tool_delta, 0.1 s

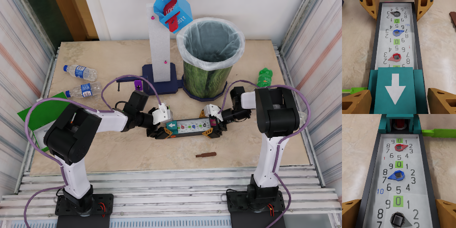R 130 944 479, -85 52 -9, -11 0 99, 68. L -15 916 460, 78 61 9, 12 -1 -99, 51. Camera 967, 0 87 49, 100 1 0

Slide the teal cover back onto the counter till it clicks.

R497499501500499500459 L514515479502488497496
